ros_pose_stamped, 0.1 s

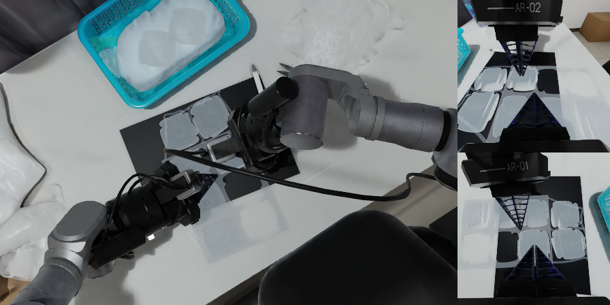R 308 -44 26, 9 49 -87, 98 -18 0, 5. L 284 10 12, -8 -85 -52, -100 9 0, 0. Camera 213 23 1243, 8 -5 -100, -55 -83 0
right_pose: {position: {x: 0.3077, y: -0.0442, z: 0.0262}, orientation: {x: -0.741, y: -0.620, z: -0.198, w: 0.168}}
right_gripper: {position: 0.0047}
left_pose: {position: {x: 0.2844, y: 0.0102, z: 0.0124}, orientation: {x: 0.591, y: -0.643, z: 0.328, w: 0.360}}
left_gripper: {position: 0.0000}

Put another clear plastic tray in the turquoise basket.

right_pose: {position: {x: 0.3106, y: -0.0447, z: 0.0389}, orientation: {x: -0.740, y: -0.620, z: -0.200, w: 0.166}}
right_gripper: {position: 0.0000}
left_pose: {position: {x: 0.2842, y: 0.0102, z: 0.0125}, orientation: {x: 0.590, y: -0.644, z: 0.328, w: 0.361}}
